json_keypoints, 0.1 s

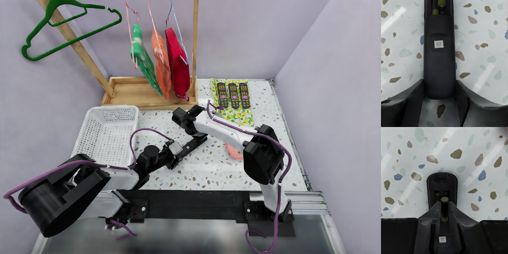R 324 -29 57, 35 -40 -85, -78 -62 -3, 9. L 238 86 19, 54 -71 -45, -79 -61 1, 47. Camera 29 26 703, 47 0 -88, 1 -100 0
{"right": {"points": [282.0, 19.1, 158.6, 335.2, -19.9, 57.3, 312.2, -38.2, 56.5]}, "left": {"points": [173.3, 170.8, 73.0, 211.8, 65.5, 19.0, 264.6, 106.0, 18.6]}}

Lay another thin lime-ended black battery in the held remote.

{"right": {"points": [281.2, 22.2, 157.2, 332.0, -21.5, 57.1, 316.3, -33.9, 56.6]}, "left": {"points": [173.2, 170.7, 73.1, 230.0, 79.4, 18.8, 246.2, 91.8, 18.7]}}
